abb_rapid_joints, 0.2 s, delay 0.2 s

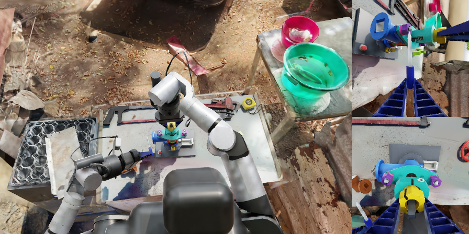R joints -113 -13 74 -32 -101 97 -47, 440 26 257, 0 0 -100, 6 -100 0, 38. L joints 5 55 7 -133 93 54 47, 327 130 230, 44 -76 -48, 11 -48 87, 13. Camera 18 17 1204, 44 -1 -90, -6 -100 -2
T_ROB_R: MoveAbsJ [-113.1,-13.4,73.9,-32.3,-101.4,97.2,-47.3], vmax, fine, tool0;
T_ROB_R: g_MoveTo 37.9;
T_ROB_L: MoveAbsJ [5.1,54.5,6.9,-132.6,92.7,54.3,46.8], vmax, fine, tool0;
T_ROB_L: g_MoveTo 13.1;

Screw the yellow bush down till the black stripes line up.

T_ROB_R: MoveAbsJ [-111.1,-19.8,74.5,-43.0,-103.4,93.0,5.2], vmax, fine, tool0;
T_ROB_R: g_MoveTo 25.7;
T_ROB_L: g_MoveTo 0.0;
